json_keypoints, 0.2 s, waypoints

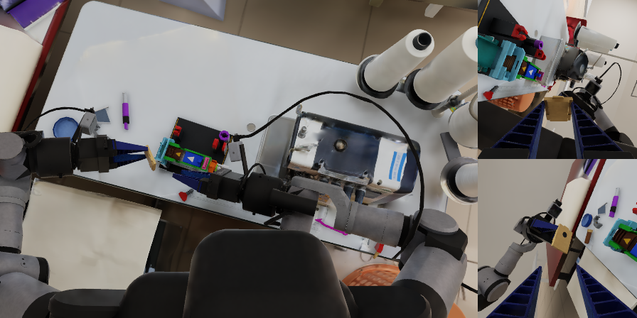R 284 133 217, 32 94 -12, 30 -22 -93, 50. L 338 225 201, 17 -94 -30, 26 -25 93, 38. Camera 145 -1 1159, 18 0 -98, 0 -100 0
{"right": {"points": [245.6, 20.0, 232.0, 273.7, 140.5, 249.7, 294.8, 124.7, 184.7]}, "left": {"points": [318.0, 337.9, 236.8, 345.7, 217.9, 228.3, 330.4, 232.5, 173.8]}}

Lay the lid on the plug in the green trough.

{"right": {"points": [246.2, 24.8, 230.4, 278.5, 143.5, 253.4, 295.5, 130.7, 185.6]}, "left": {"points": [321.3, 338.3, 242.1, 341.5, 221.0, 223.7, 337.8, 225.1, 204.5]}}
